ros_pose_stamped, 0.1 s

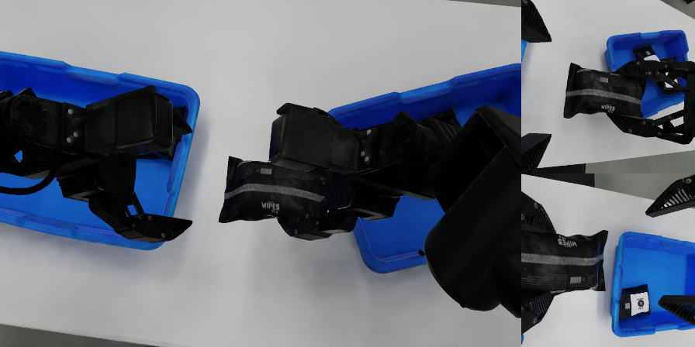R 425 -28 191, 5 49 -87, 100 -4 3, 59. L 422 87 225, 11 -56 -82, -99 -12 -5, 98. Camera 230 -9 919, 29 3 -96, 9 -100 0
right_pose: {position: {x: 0.4251, y: -0.0279, z: 0.1912}, orientation: {x: -0.693, y: -0.675, z: -0.193, w: 0.163}}
right_gripper: {position: 0.0592}
left_pose: {position: {x: 0.4224, y: 0.0869, z: 0.2249}, orientation: {x: 0.707, y: -0.640, z: 0.241, w: 0.181}}
left_gripper: {position: 0.0978}

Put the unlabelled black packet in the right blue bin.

right_pose: {position: {x: 0.4268, y: -0.0481, z: 0.1849}, orientation: {x: -0.727, y: -0.638, z: -0.203, w: 0.149}}
right_gripper: {position: 0.0399}
left_pose: {position: {x: 0.4426, y: 0.1091, z: 0.2019}, orientation: {x: 0.711, y: -0.652, z: 0.225, w: 0.140}}
left_gripper: {position: 0.0933}
